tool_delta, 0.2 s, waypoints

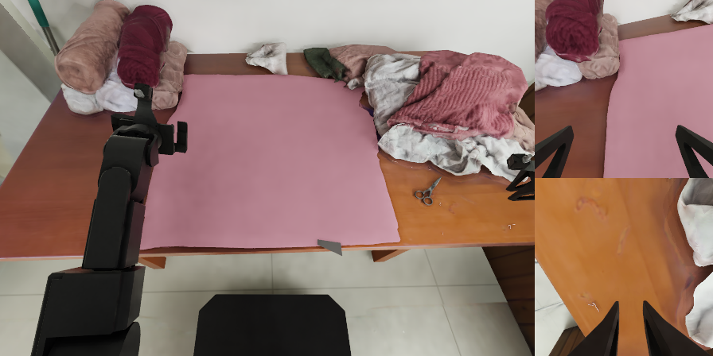R 590 503 255, -14 99 6, 30 -2 95, 23. L -252 424 392, -10 51 86, 98 18 0, 99. Base. Camera 567, 0 86 51, 100 -1 0

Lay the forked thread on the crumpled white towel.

R487486504502495484501 L500500500500500500499 B500500500
